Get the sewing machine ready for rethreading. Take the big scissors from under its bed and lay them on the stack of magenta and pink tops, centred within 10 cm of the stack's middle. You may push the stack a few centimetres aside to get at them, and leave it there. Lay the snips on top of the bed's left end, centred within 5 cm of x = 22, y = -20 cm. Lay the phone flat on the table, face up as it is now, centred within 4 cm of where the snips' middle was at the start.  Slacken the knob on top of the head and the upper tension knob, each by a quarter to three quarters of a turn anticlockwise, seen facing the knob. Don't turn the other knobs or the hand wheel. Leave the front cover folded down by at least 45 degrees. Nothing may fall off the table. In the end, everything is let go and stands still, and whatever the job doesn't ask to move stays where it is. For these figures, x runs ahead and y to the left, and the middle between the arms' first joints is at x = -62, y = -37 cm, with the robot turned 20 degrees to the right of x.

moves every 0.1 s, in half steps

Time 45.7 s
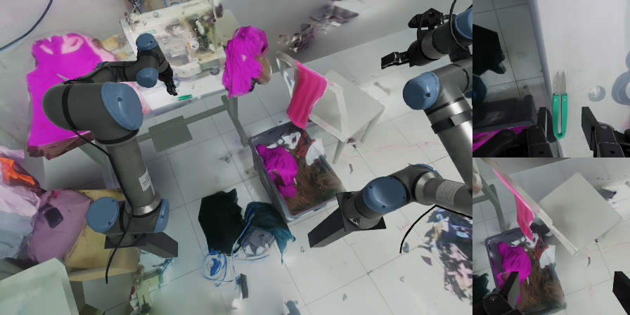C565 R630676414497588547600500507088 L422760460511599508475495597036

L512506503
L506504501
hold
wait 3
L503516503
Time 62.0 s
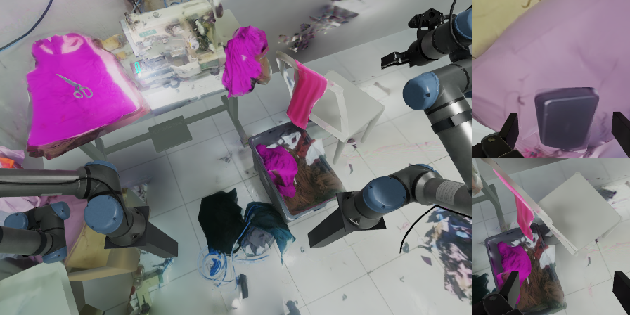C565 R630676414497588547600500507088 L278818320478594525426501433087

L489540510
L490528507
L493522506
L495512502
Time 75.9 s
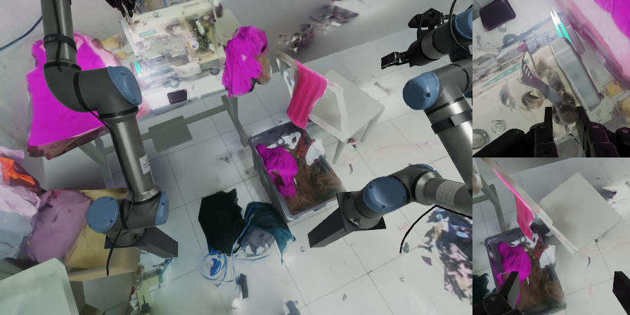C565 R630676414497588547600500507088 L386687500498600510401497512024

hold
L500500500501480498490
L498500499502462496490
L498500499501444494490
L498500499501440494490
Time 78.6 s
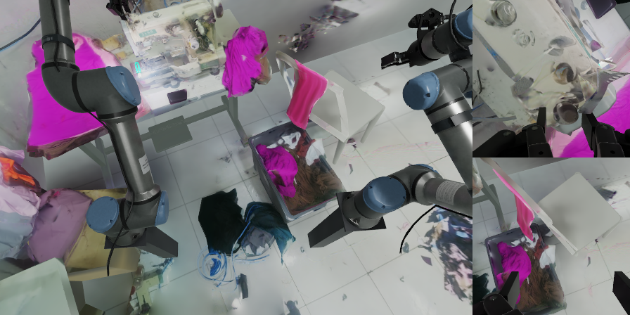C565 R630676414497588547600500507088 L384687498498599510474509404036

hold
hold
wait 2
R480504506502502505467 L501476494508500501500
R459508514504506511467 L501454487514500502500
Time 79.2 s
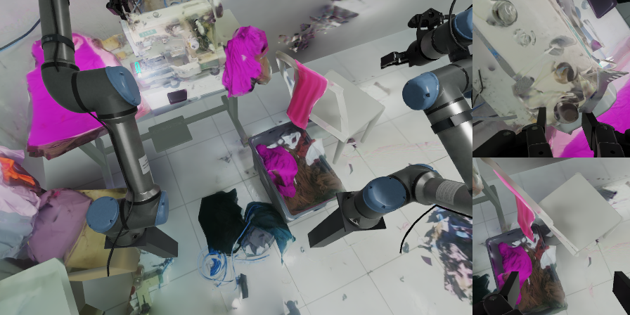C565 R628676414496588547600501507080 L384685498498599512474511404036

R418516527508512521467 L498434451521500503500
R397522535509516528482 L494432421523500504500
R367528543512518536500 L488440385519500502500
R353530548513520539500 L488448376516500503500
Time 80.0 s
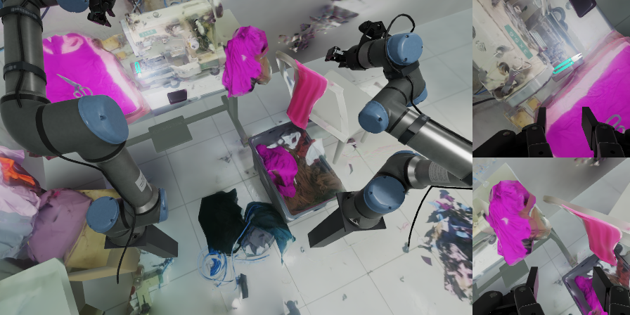C565 R581685430473572564589544487054 L381669468495596529473527408036

R344534550514522541500 L498494486
R344532550514522541500 L499498493
R344532550514522541500
R346532551514522541500
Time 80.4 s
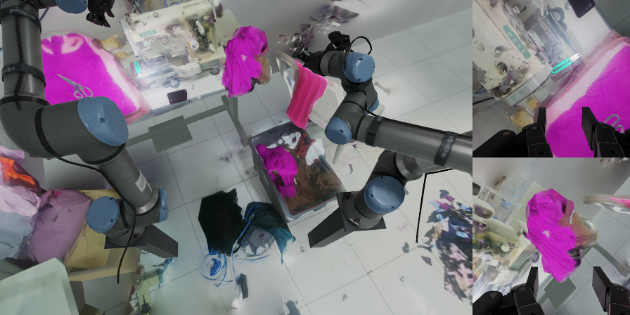C565 R556690438466560573574565482054 L381668467495595529473527408036

R346534551514522541500
R346534551512522541500
R346532556512520542500
R347530558512520542500
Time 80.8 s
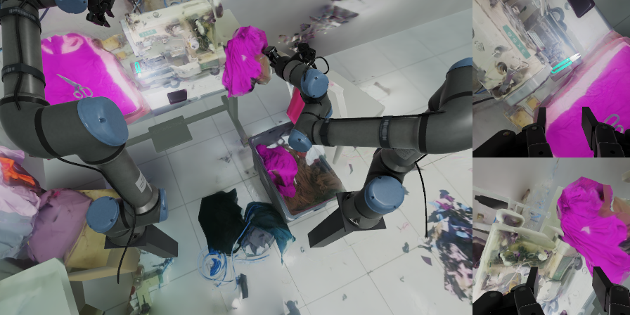C565 R525696449463541583549585480054 L381668467495595529473527408036

R350530566513518545500
R352530572513516545500
R361530580511514544500
R367530583509512543500
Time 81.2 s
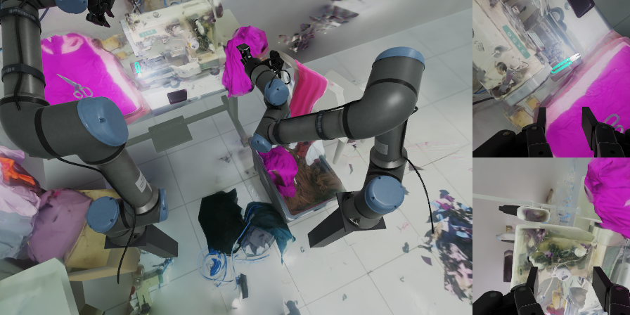C565 R499701462462524589521596483054 L381668466495595529473527408036

R375528589507510543500
R380528593507508543500
R387526596507506543500
R390524598507504543500
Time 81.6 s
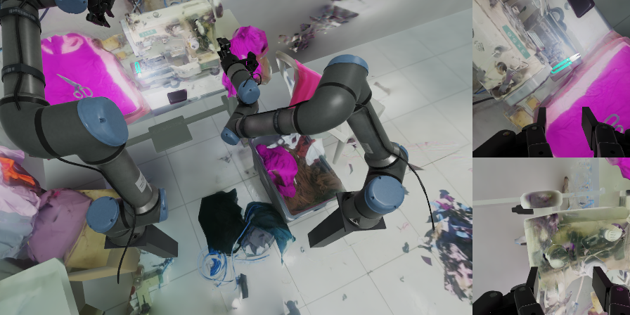C565 R477705479462509592494599487054 L381668466495595529473527408036

R411522585506502536500
R429518571505502528500
R459514543503502517500
R473508525501502512500
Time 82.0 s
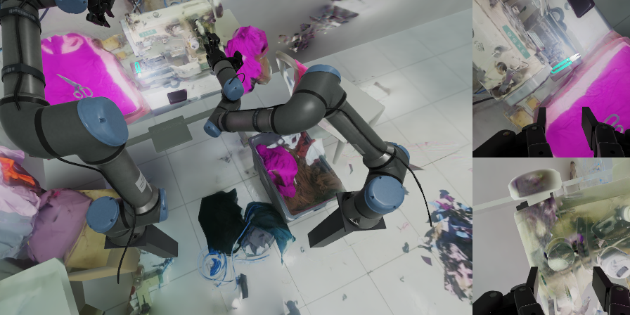C565 R465708491462500592477597490054 L381668466495595529473527408036

R491506509
R496502505
hold
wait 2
R492498523
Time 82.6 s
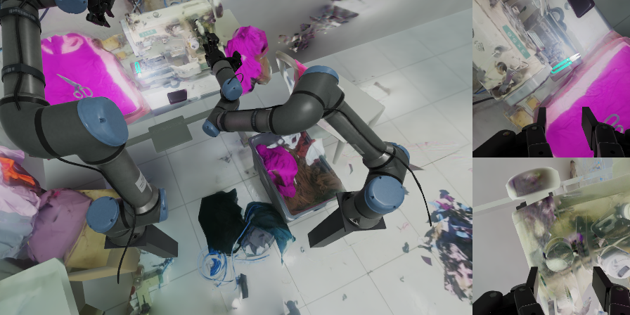C565 R464708491462500593476597490054 L381668466495595529473527408036

R486496546
R479494561
R481498557
R484500541
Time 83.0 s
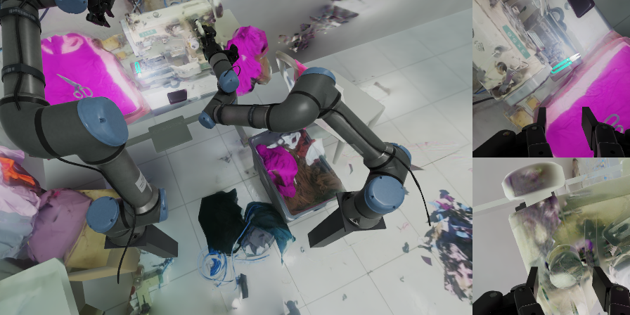C565 R461707501462500593476596490054 L381668466495595529473527408036

R491502531
R494502513
R499502508
hold
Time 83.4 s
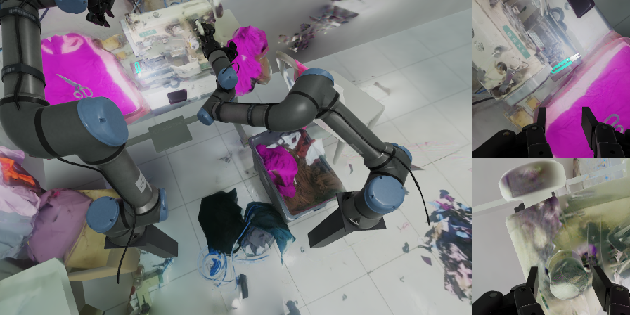C565 R460707504462500593476597490054 L381668466495595529473527408036

hold
R500502500500500500460
R498504499500500500460
R498502499500500500460
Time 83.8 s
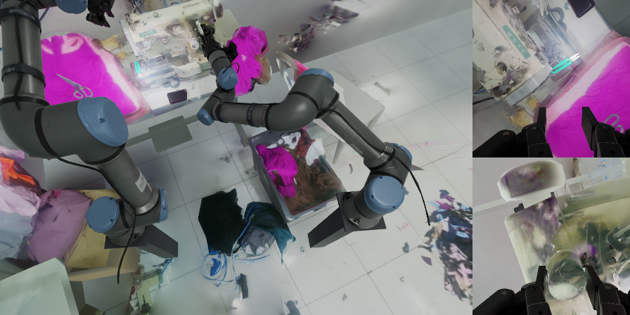C565 R460707504462500593476596490038 L381668466495595529473527408036

R500502500500500500461
R500502500501500498465
R498502499501498498465
R498502499500498500465
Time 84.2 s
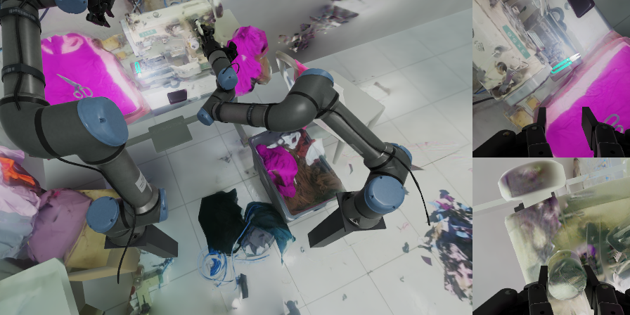C565 R460707504462499593476597491036 L381668466495595529473527408036

hold
hold
hold
R500502500506500483490
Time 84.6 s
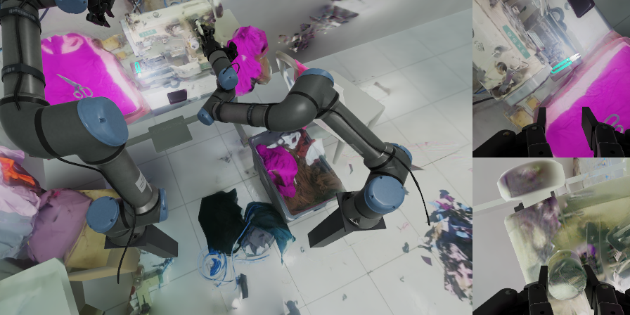C565 R460707504462499592476597491036 L381668466495595529473527408036

R500502500513500466490
R500502500517500453490
R500500500519500452490
R500500500520500450490
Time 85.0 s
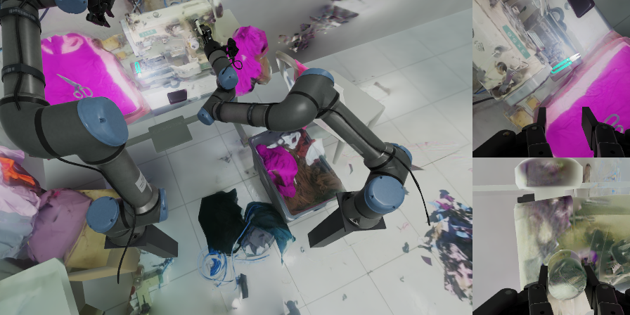C565 R460707504462500592498600499036 L381668466495595529473527408036

R500500500520500450490
R500500500519500452490
R498500499519500452490
R500500500515500463490
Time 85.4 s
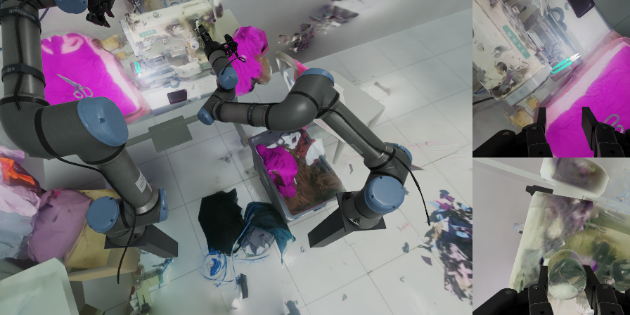C565 R460707504462500592531594513036 L381668466495595529473527408036

R500500500510500474490
R500500500505500489490
R500500500502500495490
hold
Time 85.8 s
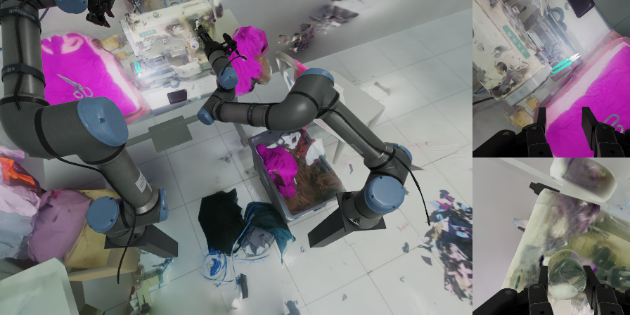C565 R460707504462500592539591516036 L381668466495595529473527408036

hold
hold
R498500499506500481490
R500500500514500465490
R500500500521500448490
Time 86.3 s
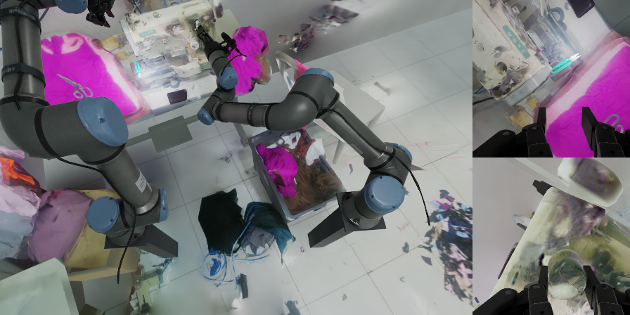C565 R460707504462500592550584521036 L381668466495595529473527408036

R500500500522500446490
R498500499523500444490
R500500500523500444490
R498500499523500444490
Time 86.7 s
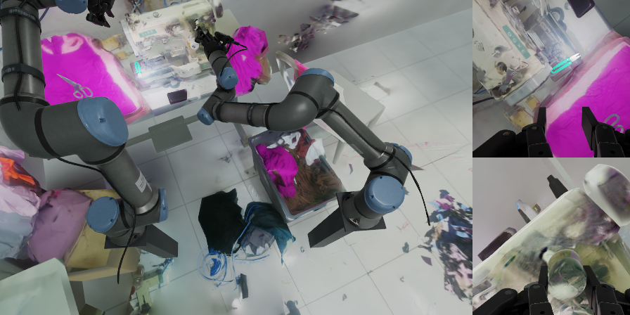C565 R460707504462500592573562530036 L381668466495595529473527408036

R498500499523500444490
R498500499523500444490
R498500499523500444490
R498500499523500444490
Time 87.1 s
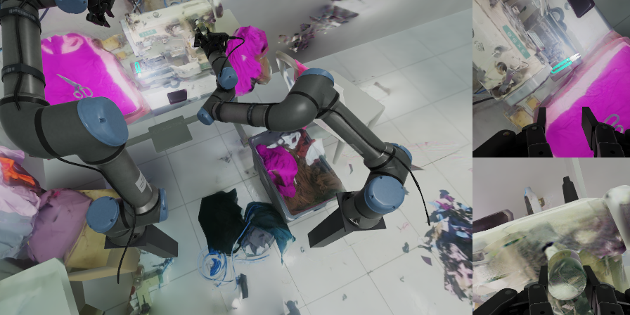C565 R460707504462500592590524537036 L381668466495595529473527408036

R498500499523500444490
R498500499523500444490
R498500499523500444490
R498500499517500457490
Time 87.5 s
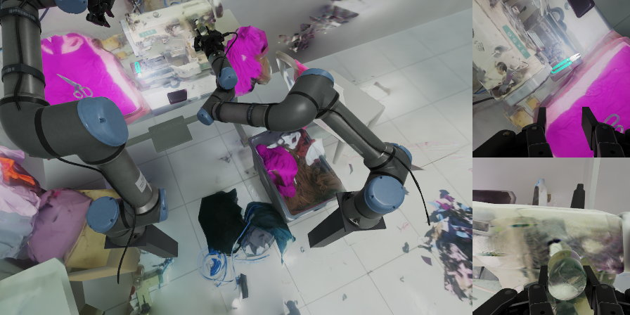C565 R460707504462500593592488538036 L381668466495595529473527408036

R498500499512500468490
R498500499506500487490
R498500499503500493490
hold
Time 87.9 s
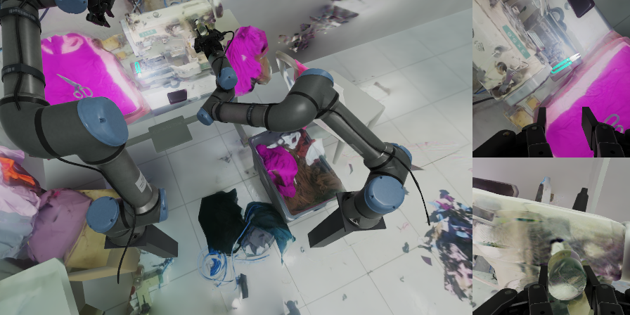C565 R460707504462500593590478537036 L381668466495595529473527408036

hold
hold
R498500499500500500525
R498500499500500500525
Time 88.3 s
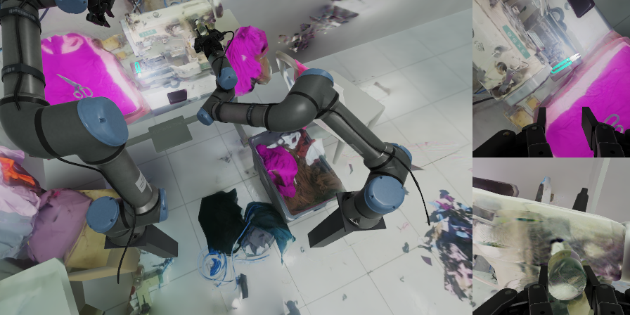C565 R460707504462500593590477537038 L381668466495595529473527408036

R499500497500500500525
R500500496500500500519
R502500496500500500507
R501496498
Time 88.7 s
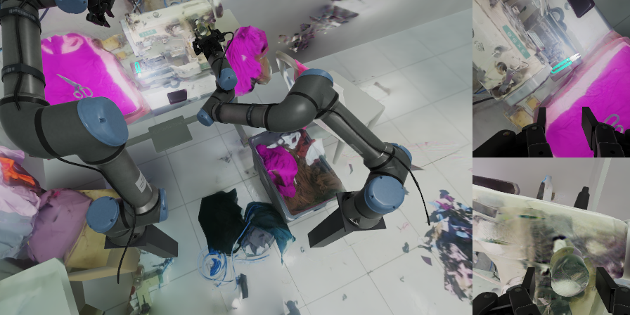C565 R460708504462501593590477537060 L381668466495595529473527408036

R502494501
R502492501
R502492501
R502494501
R500496500
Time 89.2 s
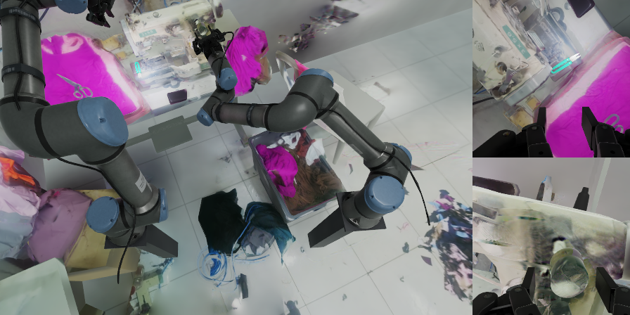C565 R460708504462500593590477537060 L381668466495595529473527408036

hold
hold
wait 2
R509500480497500501500
R516500459496500500500
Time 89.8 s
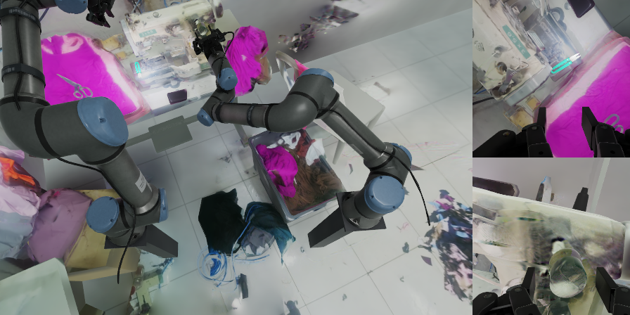C565 R460707503462500593590477537060 L381668466495595529473527408036

R524510427486500498500
R521522413479500497500
R495558423456500496500
R466588443441500495500
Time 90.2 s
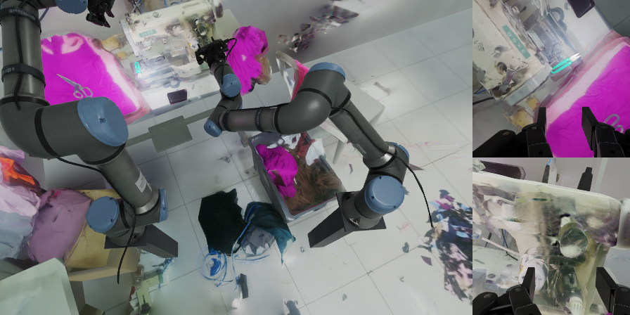C565 R462714489463518591590483540060 L381668466495595529473527408036

R443612470428502494500
R440614482431504493500
R443596505443506494500
R450578519456508496500
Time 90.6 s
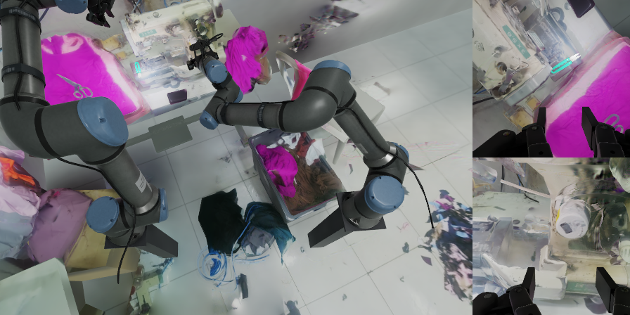C565 R452731486466554577591497542060 L381668466495595529473527408036

R467556520473506497500
R481538513483504499500
R496520505494500499500
R497514503
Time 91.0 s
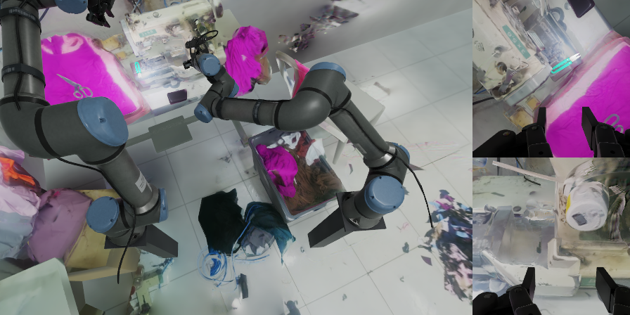C565 R448736489468561572592500540060 L381668466495595529473527408036

R500510500
R500510500
R500510500
R500510500
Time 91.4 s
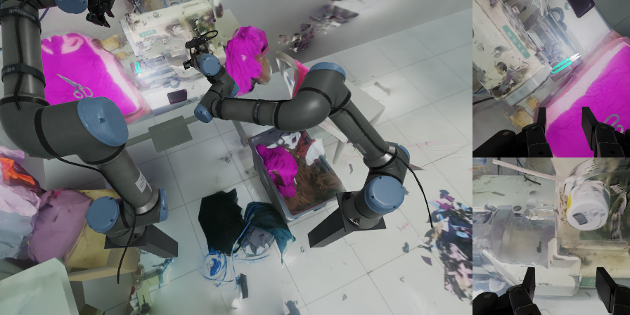C565 R448737489468561572591500540060 L381668466495595529473527408036

R500506500
hold
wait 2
R494512517
R487522534
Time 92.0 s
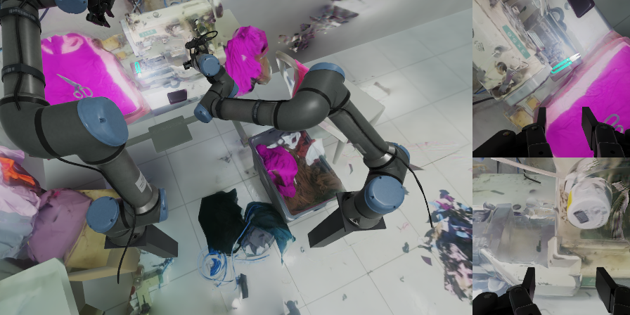C565 R448738489468562572591500541060 L381668466495595529473527408036

R484530545
R484528541
R489522530
R491516520
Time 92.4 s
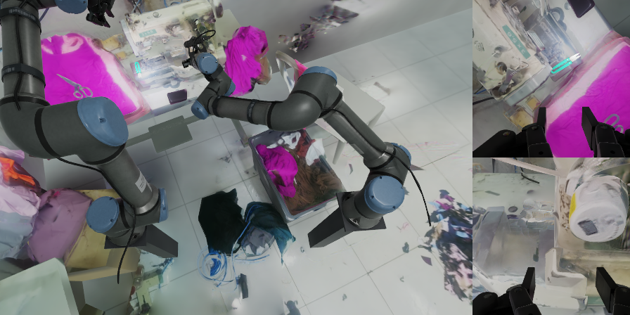C565 R445743497468562572591500540060 L381668466495595529473527408036

R496508509
R498502504
hold
hold
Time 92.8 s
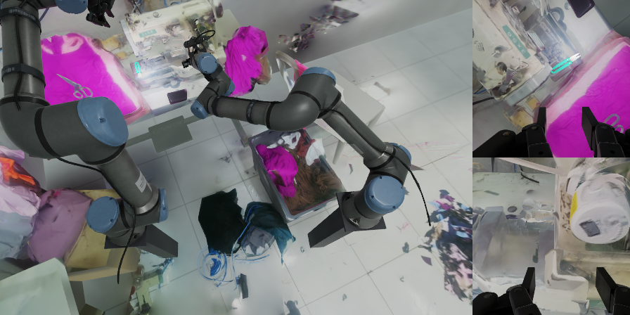C565 R445744498468562572591500540060 L381668466495595529473527408036

R500500500500500500460
R500500500500500500460
R500500500500500500460
R500500500498500499460
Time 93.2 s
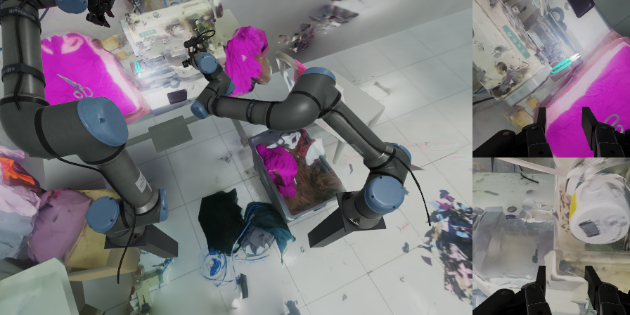C565 R445744498468562572591500540040 L381668466495595529473527408036

R500500500498500499461
R501500498500500500461
R501500498500500500461
hold
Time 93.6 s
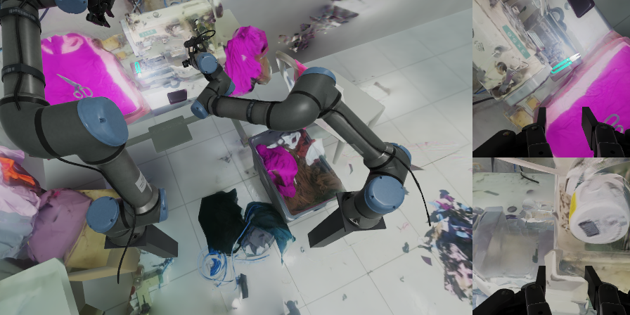C565 R445744498468562572591500540040 L381668466495595529473527408036

hold
hold
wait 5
R503500493
R507500485502500501490
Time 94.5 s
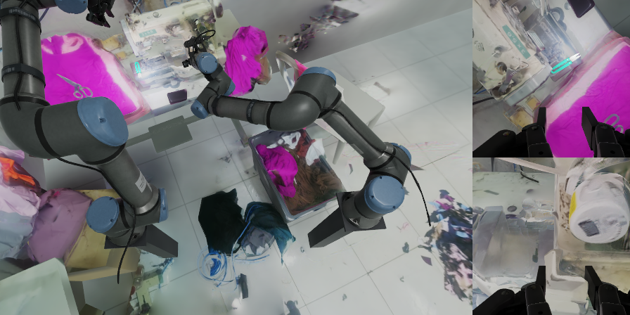C565 R445744498468562572591500540040 L381668466495595529473527408036

R511502476505500502490
R512504473509500504490
R515506467512500503490
R516510465514500504490
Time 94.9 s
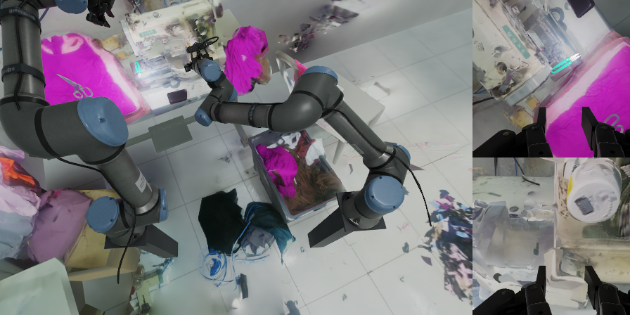C565 R447744492466557575591500540040 L381668466495595529473527408036

R516514465515500505490
R514516469516500507490
R513518471518500508490
R513520471518500508490
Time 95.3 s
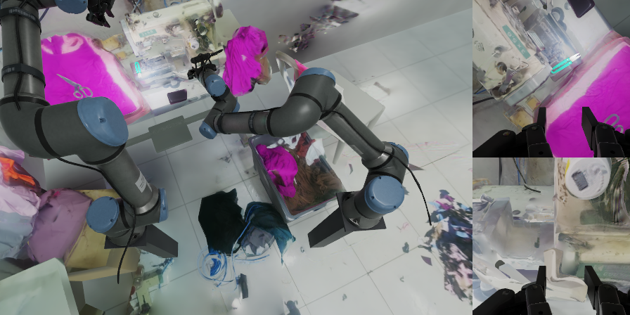C565 R450746487464548580591501541039 L381668466495595529473527408036

R512524473519500506490
R511528474519500506490
R511530476521500507490
R510534478518500508490
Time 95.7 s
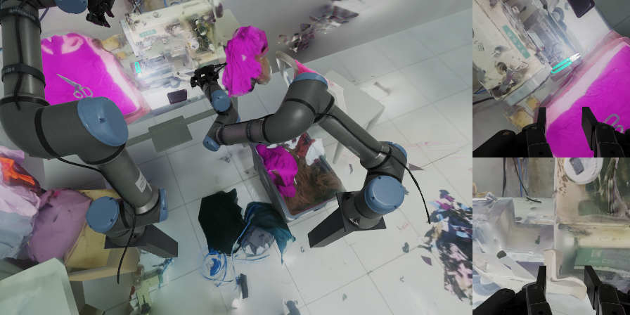C565 R452751482462534586591500541039 L381668466495595529473527408036

R508532482515500507490
R506528487511500505490
R503520493506500501490
R502514496
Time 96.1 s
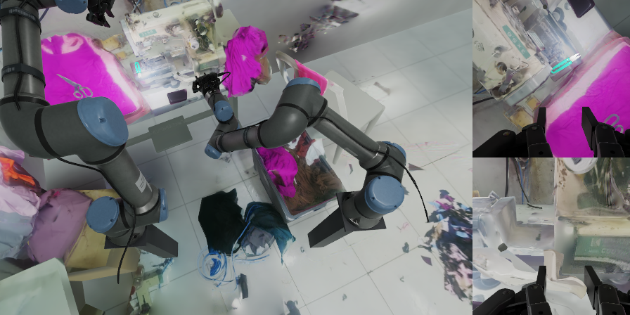C565 R453754480461527588591501541039 L381668466495595529473527408036

R500508500
R500506500
R500506500
R500506500
R500506500
R500506500
R500506500
R500506500
R500506500
R500506500
R500506500
R500506500501500498528
R500506500501500498528
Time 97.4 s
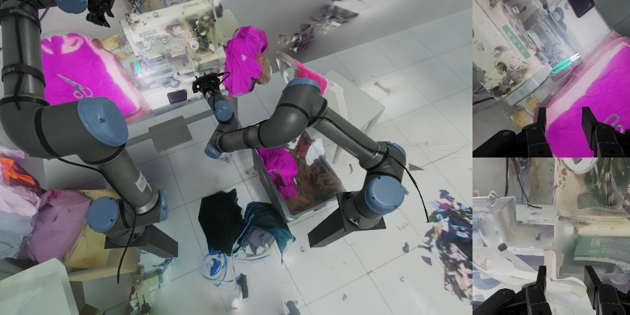C565 R453754480461527588591500541042 L381668466495595529473527408036

R500506500500500500528
R500504500500502500522
R500502500500500500510
hold
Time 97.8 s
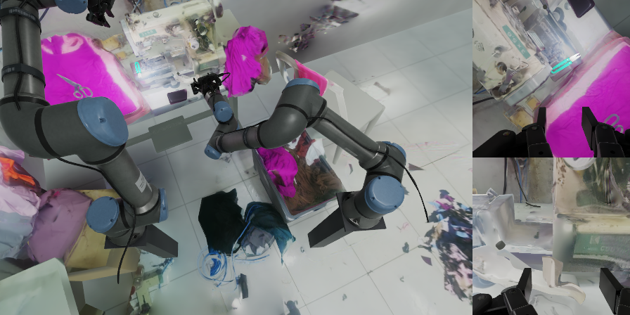C565 R453755480461527588591500540067 L381668466495595529473527408036

hold
hold
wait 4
R507488485
R513480471
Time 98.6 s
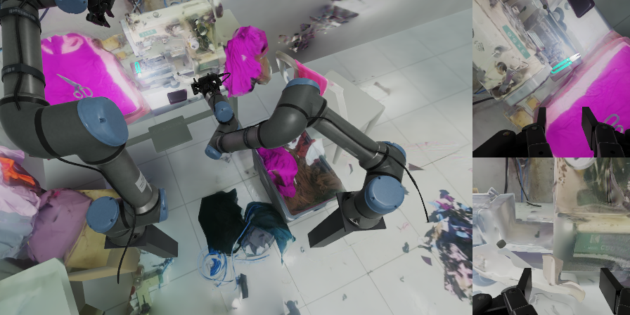C565 R453755479461527588591499541067 L381668466495595529473527408036

R523462449497500501500
R525452439496500500500
R535434432487500494500
R538424434482500492500
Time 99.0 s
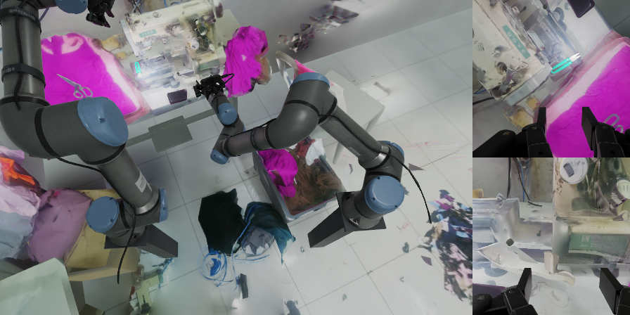C565 R459746469462532586591500541067 L381668466495595529473527408036

R538428445480500491500
R529440454483500494500
R517464472489500495500
R510476483495500498500
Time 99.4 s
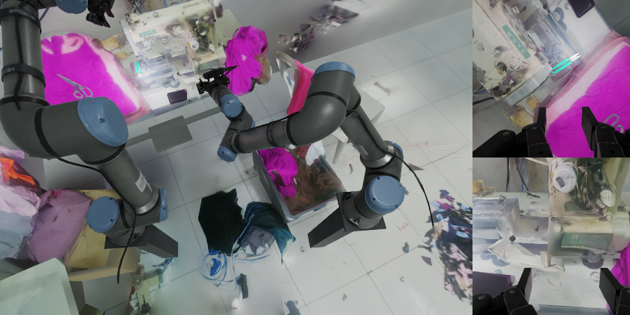C565 R464737461463542583591500540067 L381668466495595529473527408036

R501492494
R500496496
hold
hold
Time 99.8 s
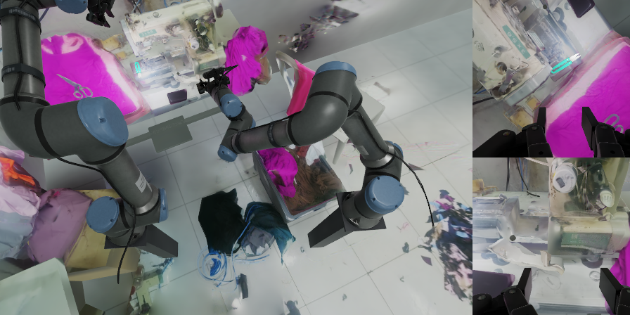C565 R464736461464543583591500540067 L381668466495595529473527408036

hold
hold
hold
hold
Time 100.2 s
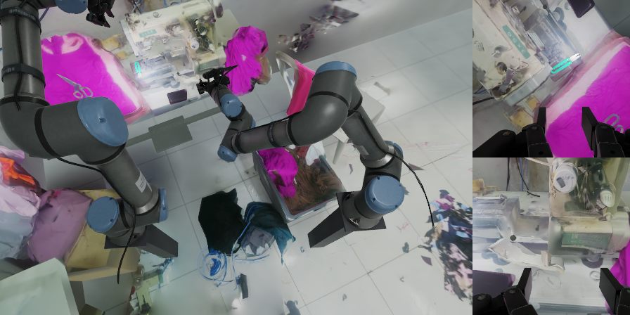C565 R464736461464543583591500540067 L381668466495595529473527408036

hold
hold
hold
hold
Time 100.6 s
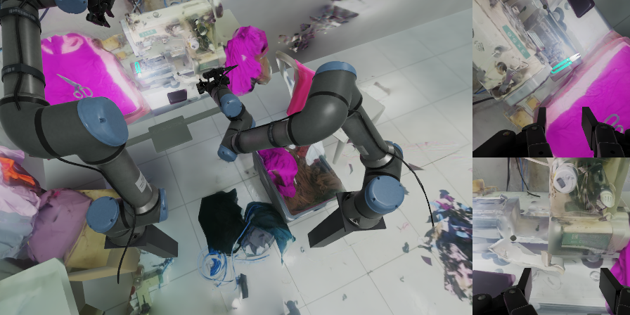C565 R464736461463542583591500540067 L381668466495595529473527408036

hold
hold
hold
hold
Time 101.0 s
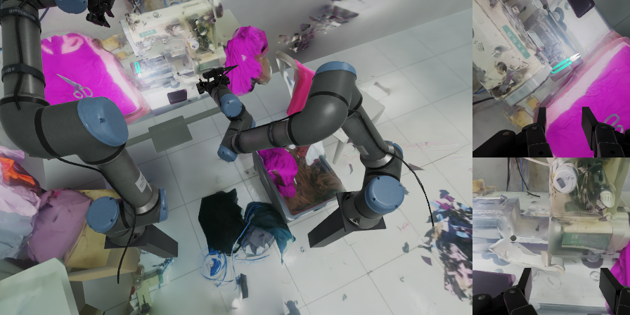C565 R464736461463542583591500540067 L381668466495595529473527408036

done
